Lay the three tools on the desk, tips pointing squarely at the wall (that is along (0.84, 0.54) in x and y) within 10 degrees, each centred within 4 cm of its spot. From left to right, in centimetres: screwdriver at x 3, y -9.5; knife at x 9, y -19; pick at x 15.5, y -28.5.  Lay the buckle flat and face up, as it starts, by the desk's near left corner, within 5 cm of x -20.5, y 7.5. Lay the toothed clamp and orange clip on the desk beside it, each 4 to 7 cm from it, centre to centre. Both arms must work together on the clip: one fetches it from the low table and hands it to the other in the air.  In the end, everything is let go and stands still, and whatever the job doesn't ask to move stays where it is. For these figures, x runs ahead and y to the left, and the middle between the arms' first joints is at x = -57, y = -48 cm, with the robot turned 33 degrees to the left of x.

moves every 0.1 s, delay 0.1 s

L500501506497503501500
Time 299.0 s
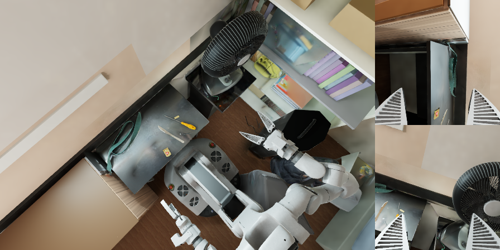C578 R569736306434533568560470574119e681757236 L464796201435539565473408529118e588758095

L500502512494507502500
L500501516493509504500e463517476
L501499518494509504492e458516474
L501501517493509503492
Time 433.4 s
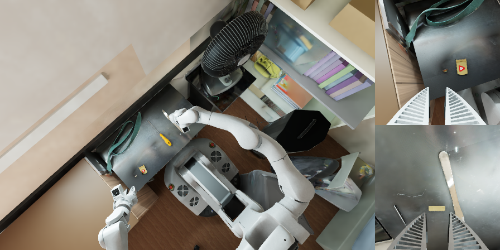C578 R475817334483594530412499452041e566719286 L414788220485595527589501545027e468672138

R501506502
R501506502
R500505502
R500504502
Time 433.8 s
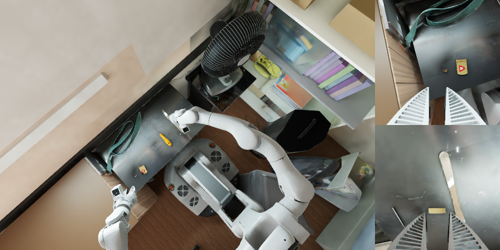C578 R475819334483594530412499452041e566720286 L414788220485595527589501545027e468672138

R501503502
R501502502
R501501502
hold
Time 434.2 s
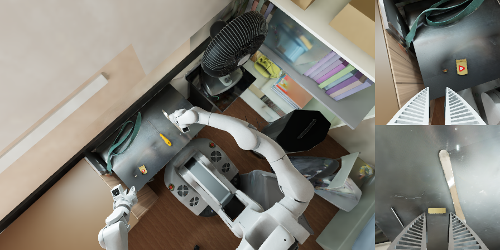C578 R475819334483594530412499452041e566721286 L414788220485595527589501545027e468672138

hold
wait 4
R500502499
R501503499
R500503500
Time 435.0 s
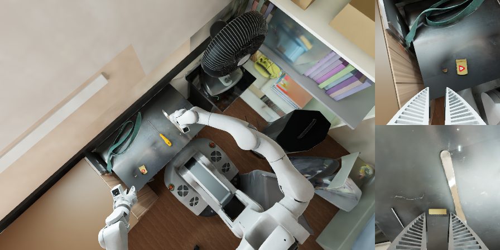C578 R475820333483594530413500451041e566721286 L414788220485595527589501545027e468672138

R500501502
R500501502
R500501501
hold
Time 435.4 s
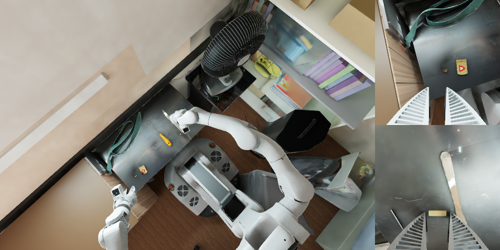C578 R475821334483594530412500452041e566721286 L414788220485595527589501545027e468672138

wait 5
R500500500500500500495
R500500500500500500495
R500500500500500500495
R500500500500500500495
R500500500500500500495
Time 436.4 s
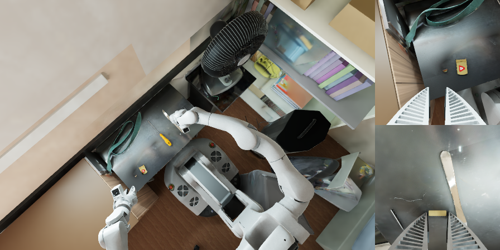C578 R475821334483594530412500452032e566722286 L414788220485595527589501545027e468672138

R500500500500500500495
R500500500500500500495
R500500500500500500495
R500500500500500500495
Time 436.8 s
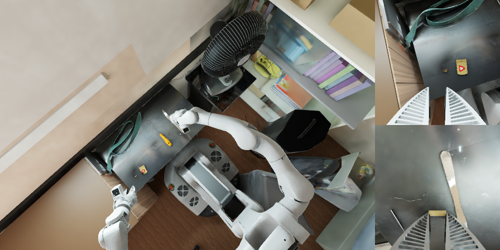C578 R475821334483594530412500452028e566722286 L414788220485595527589501545027e468672138

R500500500500500500495
R500500500500500500509
hold
hold
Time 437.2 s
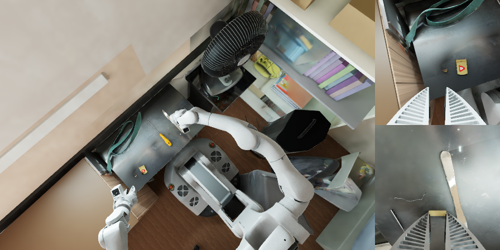C578 R475821334483594530412500452028e566721286 L414788220485595527589501545027e468672138

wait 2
R500494500
R500488500
R500483500
R499482498
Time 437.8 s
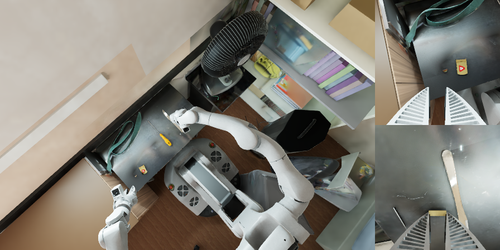C578 R476818335484594531412501452028e566720286 L414788220485595527589501545027e468672138

R498482498
R497481498
R498481498
R498485498
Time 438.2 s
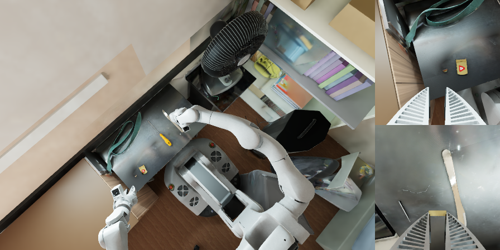C578 R476812335484594531412501452028e567717287 L414788220485595527589501545027e468672138

R498492497
R498496497
R498497497
R498497497
R498497497
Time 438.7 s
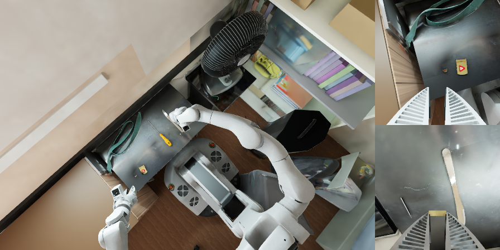C578 R476811334484594530412500452028e567716287 L414788220485595527589501545027e468672138

R499497498
R499498499
hold
hold
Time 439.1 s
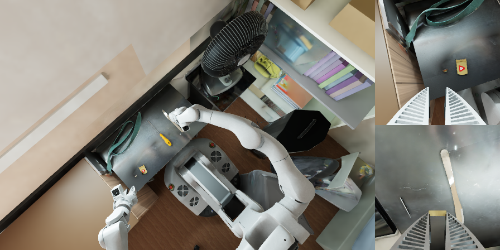C578 R476810334483594530412500452028e566716286 L414788220485595527589501545027e468672138

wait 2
R487501485501495500500e495500497
R457502444503483501500e483499487
R426504391504468503500e471499475
R413503346504457505500e463500465
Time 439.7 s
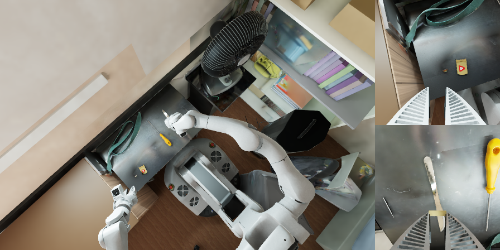C578 R459810313474592529426500433026e561715282 L414788220485595527589501545027e468672138

R449504397503473503495e476501476
R461502392502474503495e478502475
R460497376504469506495e477502471
R500500500500500500495
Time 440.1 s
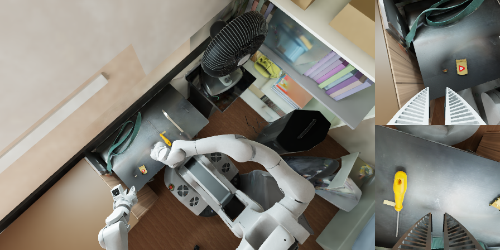C578 R437809262458589517463500407020e552715273 L414788220485595527589501545027e468672138

R500500500500500500495
R492498486502495502495
R492500466499493501495
R498499502501500501495
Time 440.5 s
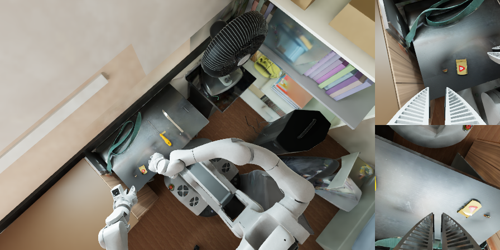C578 R438809262458589517463500407011e550715270 L414788220485595527589501545027e468672138

R499499502501500501495
R499499503501500500495
R498499505
hold
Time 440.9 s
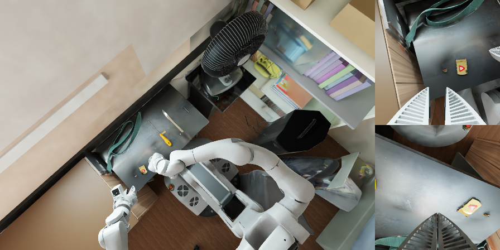C578 R437808262458589517463500407000e550715270 L414788220485595527589501545027e468672138

hold
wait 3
R499499498499501501500e501499502
R496498492496503502500e501498502
R491496484492506504500e501496502
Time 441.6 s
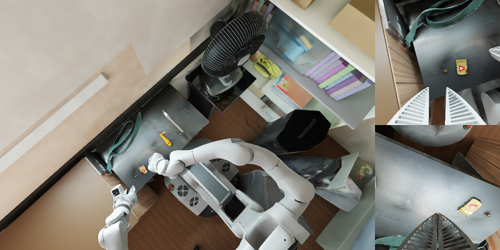C578 R437808261457589516461498408000e550715270 L414788220485595527589501545027e468672138

R487493479489509506500e502494502
R484490477487513507500e502492502
R483488481485516508500e502491502
R483488486485519508500e502490502
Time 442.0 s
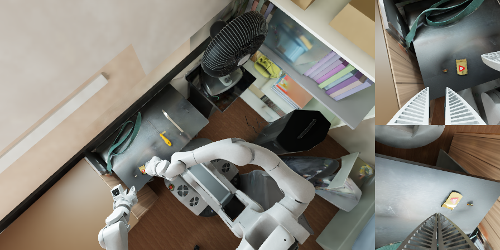C578 R431806251451587507448477418000e551712271 L414788220485595527589501545027e468672138

R486489496486522507500e502490502
R490491505487524506500e502489502
R497495515488526505500e503488502
R504499525490528503500e503488502
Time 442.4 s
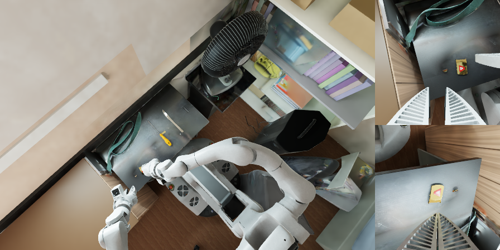C578 R428803252446584508427458446000e552709272 L414788220485595527589501545027e468672138

R511503534492528502500e503489502
R518506538495527501500e503489502
R525508539497525499500e503490501
R528508537498522498500e503491501
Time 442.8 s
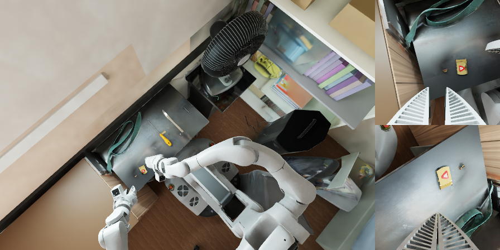C578 R435807266451585520413454482000e553705272 L414788220485595527589501545027e468672138

R528507532499519498500e502492501
R523505525500514498500e502494501
R515503515501508499500e501497500
R506501506500504500500e500499500
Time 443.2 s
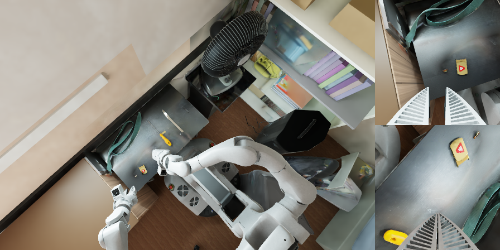C578 R444809276458586529410457499000e554702273 L414788220485595527589501545027e468672138

R502500502
R501499502
hold
hold
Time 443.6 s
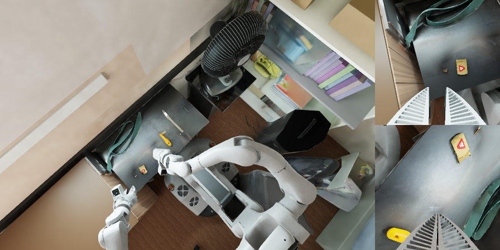C578 R444809277458586529410456500000e554702273 L414788220485595527589501545027e468672138

hold
hold
R500500500e500500499
R499501498498501500500e500500500
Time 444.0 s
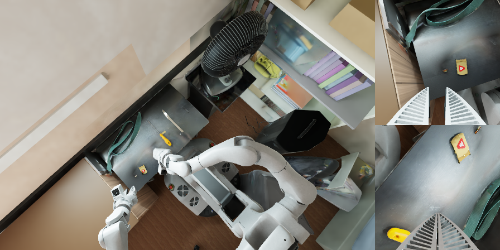C578 R445809277459586529410457501000e554702273 L414788220485595527589501545027e468672138

R497501496496502502500e500501500
R494502493494503503500e500501501
R494502492493505504500e500502501
R491501491491507505500e500503501
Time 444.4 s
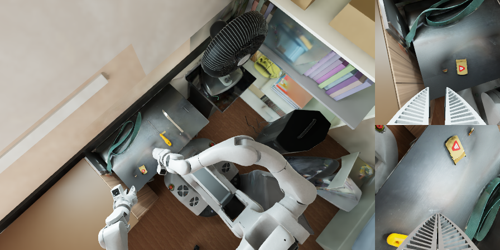C578 R443809275457587525412453509000e554702273 L414788220485595527589501545027e468672138

R490501490490508506500e501504502
R486498489488509507500e501504502
R485498489487511508500e501505503
R483495491487512509500e501505503
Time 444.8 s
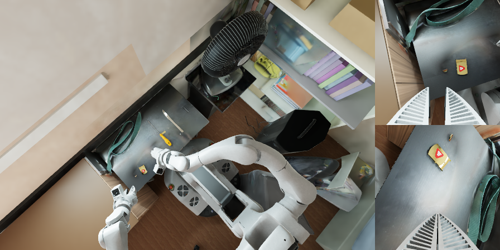C578 R438809272451586518420448529000e555703274 L414788220485595527589501545027e468672138

R483494494486513509500e502505503
R482492498486515509500e502505503
R481490501486517510500e502506503
R482489505486519510500e502506504
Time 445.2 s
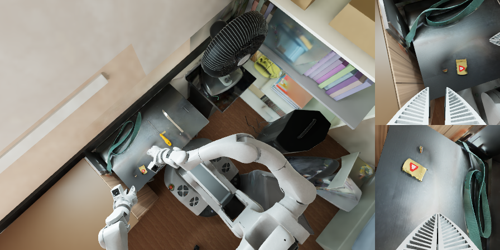C578 R431806272443581513437447556000e556705276 L414788220485595527589501545027e468672138

R484489511486520510500e503506504
R487490515486521509500e503506504
R489490519486522509500e503506504
R492490522487523508500e503506504
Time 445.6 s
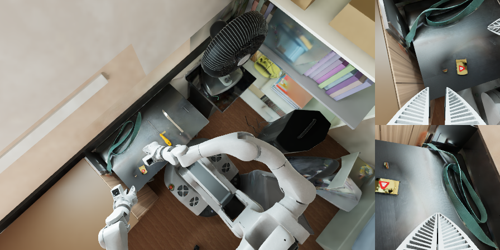C578 R427802279438577516465455582000e557707277 L414788220485595527589501545027e468672138

R496492526488523507500e502506504
R501496527488524506500e503506504
R506498528488525504500e503506504
R510500527488524503500e502506503
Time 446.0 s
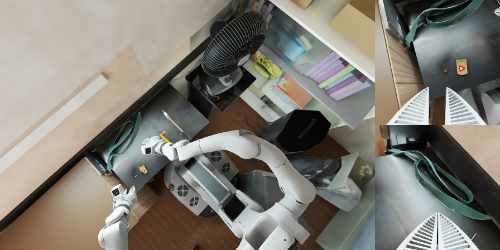C578 R428800290439575525501469595000e558709279 L414788220485595527589501545027e468672138

R515504527489524502500e503506504
R518506525489524501500e503506503
R520507520489523500500e502506503
R522507517490521499500e502506503
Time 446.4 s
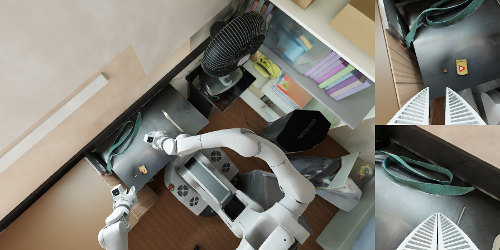C578 R437802301449580533534484593000e559710280 L414788220485595527589501545027e468672138

R523509513490520498500e502506502
R524509510490518497500e502505502
R523509507491517497500e502505502
R523509503491515497500e502504502
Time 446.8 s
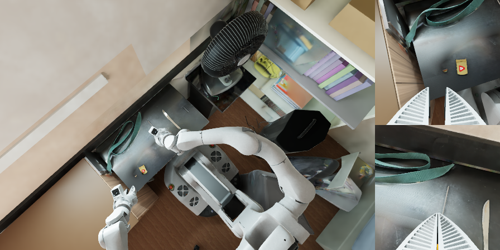C578 R448806305462587533557494582000e560712281 L414788220485595527589501545027e468672138

R520508500492513497500e501504502
R517506500493511497500e500504501
R514506498494509497500e500504500
R512505497495507498500e500503500
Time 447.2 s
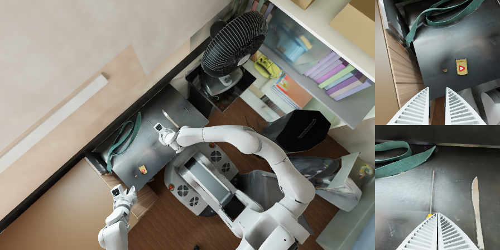C578 R456809306472591530570498572000e561713282 L414788220485595527589501545027e468672138

R508503496496505498500e501502501
R504502497498503499500e500502500
R500501497e500501500
R499501496
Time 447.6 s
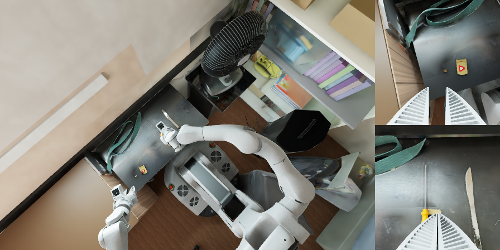C578 R459810305475593528573499569000e561713282 L414788220485595527589501545027e468672138

R498500498
R498500498
R498500498
R499501498
R499501498
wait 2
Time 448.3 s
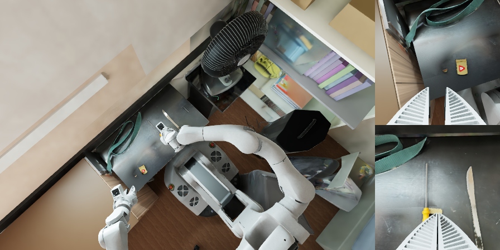C578 R458810304475593528573499568000e561714282 L414788220485595527589501545027e468672138

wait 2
R498504502500500500508
R497508503500500500508
R497510503500500500508
R498510504
R498510504
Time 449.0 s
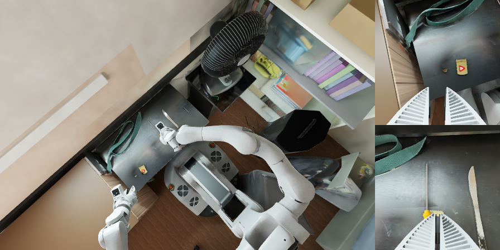C578 R457813305475593527574500567005e560717281 L414788220485595527589501545027e468672138

R499509504e498514498
R500508504e498514498
R502509503
R501508504
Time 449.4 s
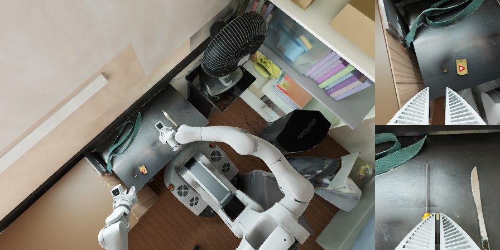C578 R456816307475593528574500567005e559720280 L414788220485595527589501545027e468672138

R499505502
R499505502
R499505502
R500505502
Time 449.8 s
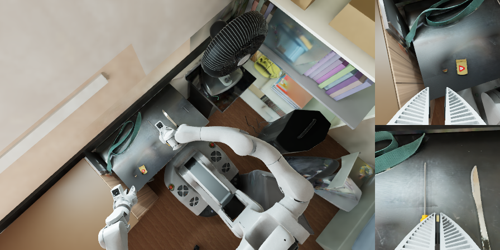C578 R455817307475593527574500567005e558722279 L414788220485595527589501545027e468672138

R500505502
R500505503
R500505503
R501506503
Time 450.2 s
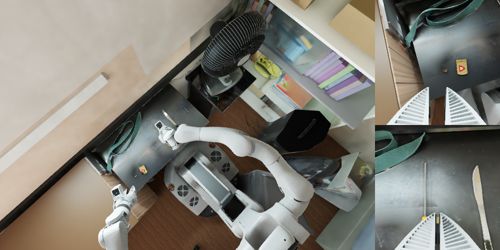C578 R454819308475593527574500567005e557724278 L414788220485595527589501545027e468672138

R501505503
R502504502
R502504501
R502504502e500507500
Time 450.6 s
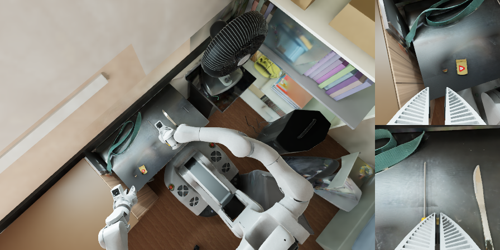C578 R454820308475593527574500568005e557725277 L414788220485595527589501545027e468672138

R501503503e500507499
R503504502
R502503502
R502502501
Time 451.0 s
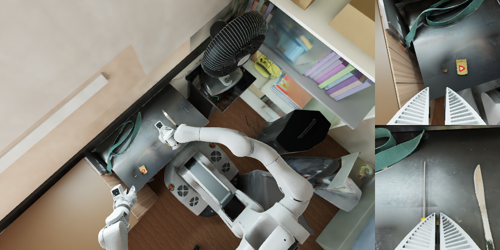C578 R454821308475593527574500567005e557726278 L414788220485595527589501545027e468672138

R502502501
R502502501
R502502501
R502502500
R502502500
R502502501
R502502501
R502502500
R502502500
R502502500
R502502500
R502502500
R502502500
R505502501500497499500
R508502501500496499500
R509502501500496499500
R509502503501496499500
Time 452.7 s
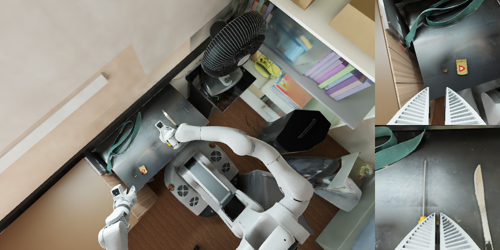C578 R455821308473593526571501570005e559725279 L414788220485595527589501545027e468672138

R509502504501496499500
R509502504501496499500
R508502504501497499500
R508502503
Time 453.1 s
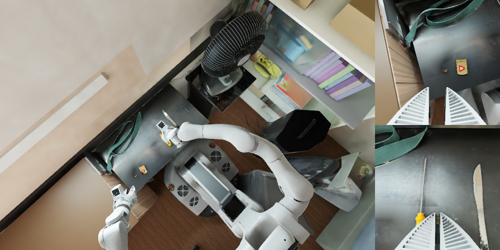C578 R457821308472593525568501573005e561724282 L414788220485595527589501545027e468672138

R508502503501497499500
R508502504501497499500
R508502504501497499500
R508502504501497499500
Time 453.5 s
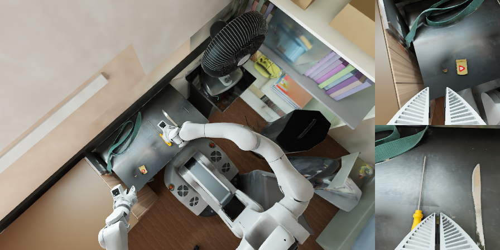C578 R459821308471593525566501575005e564723284 L414788220485595527589501545027e468672138

R508502503500497499500
R509502503500496499500
R509502503501496498500
R508502503501497498500
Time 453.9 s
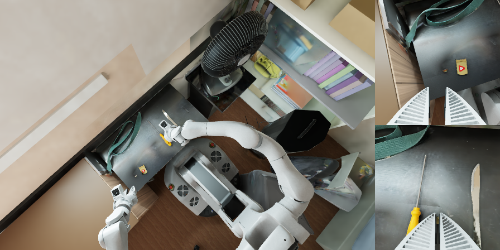C578 R460821309470593523563501578005e565721286 L414788220485595527589501545027e468672138

R506502503
R505502503e501494501
R504502502e501494501
R503501501
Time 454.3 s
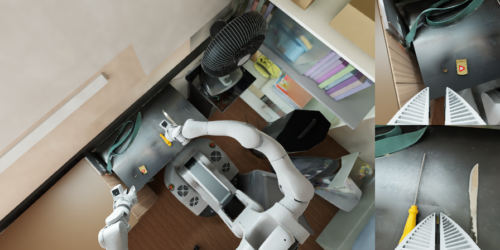C578 R461821309470593523562500579005e566720286 L414788220485595527589501545027e468672138

R503502500
R503502500
R502502501
R502502501
R503502501
R503501500
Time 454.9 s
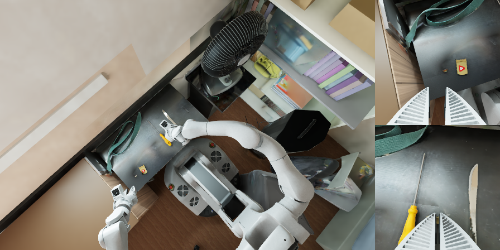C578 R461821309471593523562500579005e566720286 L414788220485595527589501545027e468672138

R502501500
R502502501
R502502501
R501498501500500500506
R500494501500500500506
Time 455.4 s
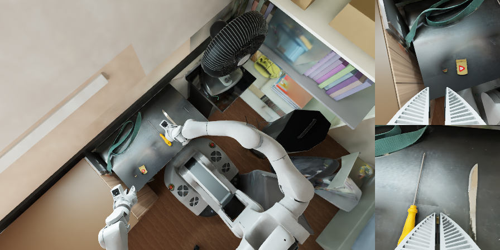C578 R461821309471593523562500579006e565720285 L414788220485595527589501545027e468672138

R494495503500501500505
R488496506
R487499503500501500500
R492503499
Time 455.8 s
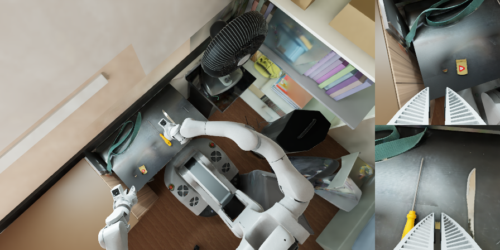C578 R459820312472593524563499578010e563721284 L414788220485595527589501545027e468672138

R495505496
R502503493
R506500491500499500500
R509499488500498500500
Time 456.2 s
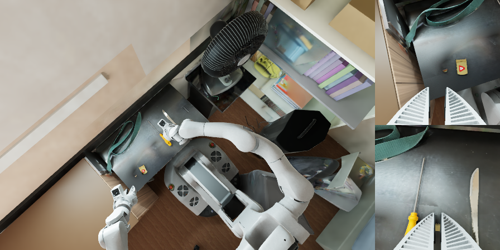C578 R459821310471593524563499578010e563721284 L414788220485595527589501545027e468672138

R510499487499497500500
R511499488
R500500500500500500500
R500500500500500500500
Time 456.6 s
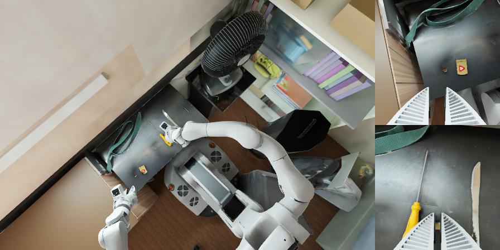C578 R462821308471593524562499579010e566720286 L414788220485595527589501545027e468672138

R496501499
R498500500
R498500501e498501499
hold
